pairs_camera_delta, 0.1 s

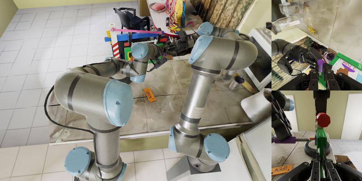R 172 -268 1079, -95 27 14, -16 -82 55, 9. L 175 -236 987, 52 -14 84, -69 50 52, 14. Camera 945, -3 -56 -83

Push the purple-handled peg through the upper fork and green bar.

R: position x=+0 y=+1 z=+1 grip=-9 | L: position x=+0 y=-2 z=+1 grip=-14
